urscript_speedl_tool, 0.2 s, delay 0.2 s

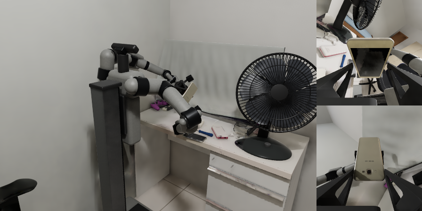R 175 506 1454, 9 -56 83, 55 72 42, 78. L 202 457 1503, 47 15 -87, -55 -73 -42, 89. Camera 715, 0 34 94, 100 0 0

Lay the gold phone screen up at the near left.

speedl(in_tool([0.000, 0.000, 0.000, 0.00, 0.00, 0.00]), a=5) # right
rq_move(64) # right
speedl(in_tool([0.000, -0.001, 0.000, 0.00, -0.03, -0.01]), a=5) # left
rq_move(26) # left
